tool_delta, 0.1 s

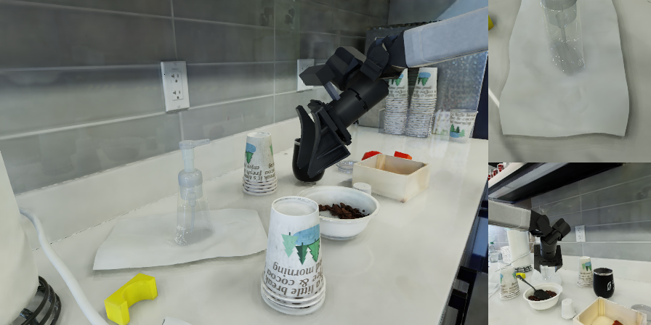R 117 194 560, -79 59 -15, -13 6 99, 61. Camera 315, -1 31 95, 100 3 0

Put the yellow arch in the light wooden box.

R553466547527510477499
